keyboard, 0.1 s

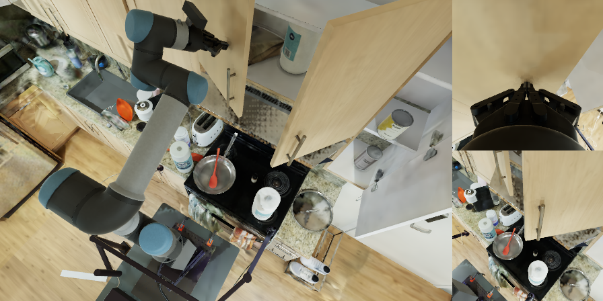R -11 559 674, 73 54 41, 49 0 -87, 1. Camera 1825, 0 89 46, 100 0 0

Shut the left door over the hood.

> d5 w2 q1 x1
